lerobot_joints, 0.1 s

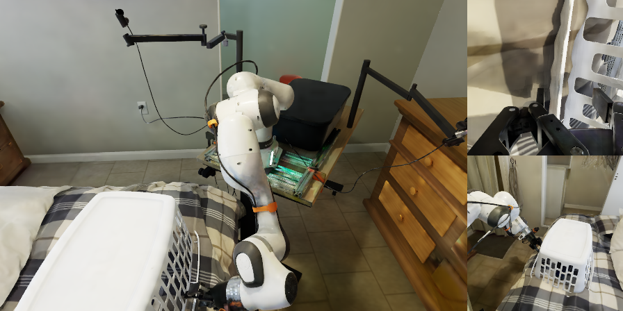R joints 11 63 21 -82 -74 102 -133, 641 127 52, 21 -76 -62, 33 -54 77, 55. Camera 934 454 900, -69 -43 -59, -53 85 0
{"j1.pos": 11.4, "j2.pos": 63.5, "j3.pos": 20.9, "j4.pos": -81.9, "j5.pos": -74.3, "j6.pos": 102.2, "j7.pos": -133.3, "grip.pos": 65}

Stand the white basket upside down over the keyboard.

{"j1.pos": 10.1, "j2.pos": 63.7, "j3.pos": 22.0, "j4.pos": -81.8, "j5.pos": -73.4, "j6.pos": 103.5, "j7.pos": -134.0, "grip.pos": 65}
